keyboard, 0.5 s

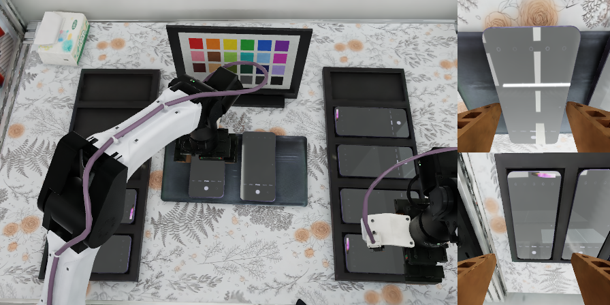R 310 770 167, 0 100 -3, 4 3 100, 87. L -62 823 369, 1 100 1, 100 -1 -4, 75. Camera 863, -2 91 42, 100 2 0

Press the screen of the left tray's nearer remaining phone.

L> r2 z16
